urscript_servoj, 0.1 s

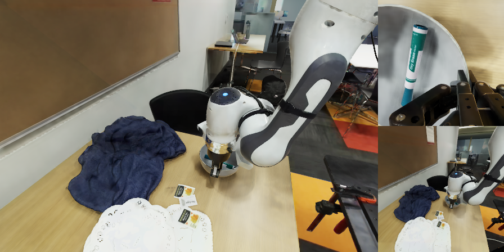R joints -6 43 -6 -117 -24 162 11, 561 -129 48, 0 -20 -98, -2 98 -20, 5. Camera 513 346 566, 26 -79 -56, -95 -32 1
servoj([-0.1053, 0.7568, -0.1002, -2.0499, -0.4198, 2.8254, 0.1927])
rq_move(240)

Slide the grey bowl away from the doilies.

rq_move(137)
